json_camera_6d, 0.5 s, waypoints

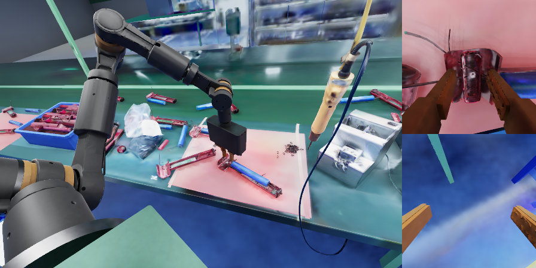R 760 549 402, 60 25 76, 66 38 -65, 72. L 101 82 712, 15 77 62, 67 38 -63, 27. Base. Head 46 42. Camera 554, -15 -77 -61
{"right": {"position": [0.760, 0.549, 0.402], "rotation": [0.448, -0.892, -0.060, 0.665, 0.377, -0.645], "gripper": 0.072}, "left": {"position": [0.101, 0.082, 0.712], "rotation": [0.724, -0.508, 0.466, 0.674, 0.379, -0.634], "gripper": 0.027}, "base": [0.000, 0.000, 0.000], "head": [0.808, 0.732]}

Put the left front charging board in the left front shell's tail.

{"right": {"position": [0.760, 0.549, 0.402], "rotation": [0.448, -0.892, -0.060, 0.664, 0.377, -0.646], "gripper": 0.072}, "left": {"position": [0.093, 0.064, 0.704], "rotation": [0.724, -0.509, 0.466, 0.674, 0.379, -0.634], "gripper": 0.027}, "base": [0.000, 0.000, 0.001], "head": [0.805, 0.732]}
